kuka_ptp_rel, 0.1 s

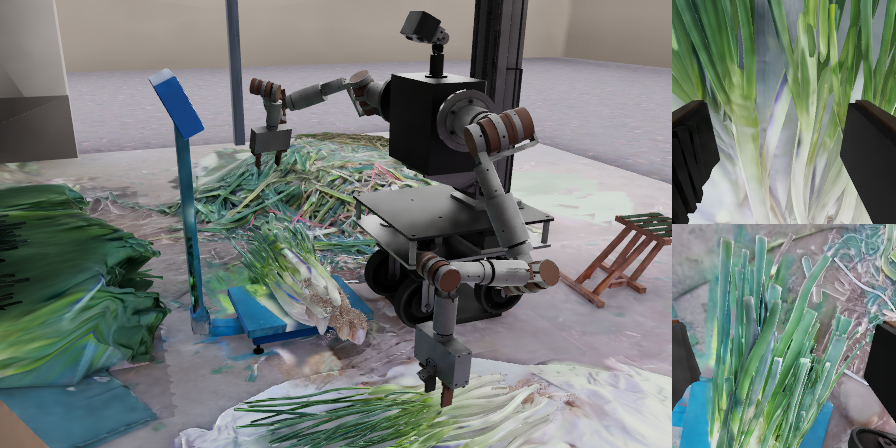R joints -30 46 50 -111 64 134 133, 411 -415 484, 8 -29 -95, -97 -25 0, 72. L joints -72 -64 63 -108 -33 100 -5, 298 705 209, 2 0 -100, 14 -99 0, 52. Camera 891 1684 1024, -32 -88 -34, -94 34 0

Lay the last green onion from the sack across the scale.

R: GRIP(71.6)
L: PTP_REL {A1 1.08, A2 -0.78, A3 -2.33, A4 2.32, A5 0.03, A6 -2.25, A7 1.48}
L: GRIP(51.6)
